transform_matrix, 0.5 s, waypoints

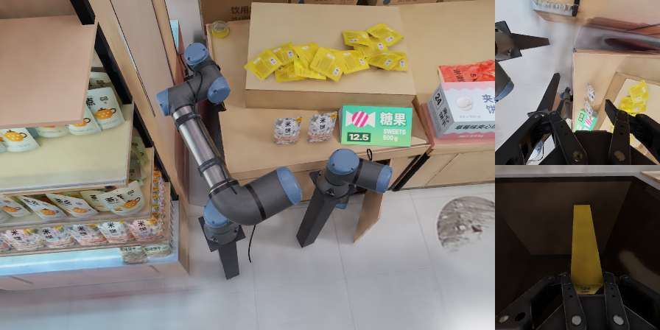R 284 -617 182, 59 -15 -79, 24 97 0, 42. L 352 112 1309, 4 -23 -97, 98 -19 9, 70. Camera -491 361 2463, 42 -18 -89, -39 -92 0
right matrix: -0.766 0.245 0.594 0.284 0.192 0.970 -0.152 -0.617 -0.613 -0.002 -0.790 0.182; gripper: 0.042
left matrix: 0.208 0.977 0.039 0.352 0.954 -0.194 -0.230 0.112 -0.217 0.085 -0.972 1.309; gripper: 0.070

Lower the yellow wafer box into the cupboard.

right matrix: -0.767 0.245 0.593 0.282 0.196 0.969 -0.148 -0.615 -0.611 0.003 -0.791 0.176; gripper: 0.003
left matrix: 0.208 0.977 0.038 0.352 0.953 -0.194 -0.234 0.112 -0.221 0.085 -0.972 1.309
